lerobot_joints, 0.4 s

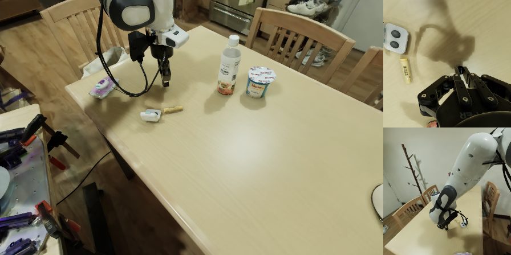R joints 41 38 -26 -113 27 144 12, 579 158 28, -2 0 -100, 25 97 -1, 15. Camera 359 -421 516, 31 54 -78, 87 -50 0
{"j1.pos": 40.9, "j2.pos": 37.8, "j3.pos": -25.5, "j4.pos": -113.1, "j5.pos": 27.4, "j6.pos": 143.9, "j7.pos": 12.4, "grip.pos": 17}

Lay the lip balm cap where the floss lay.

{"j1.pos": 39.7, "j2.pos": 40.2, "j3.pos": -24.4, "j4.pos": -110.9, "j5.pos": 28.0, "j6.pos": 145.1, "j7.pos": 12.0, "grip.pos": 0}
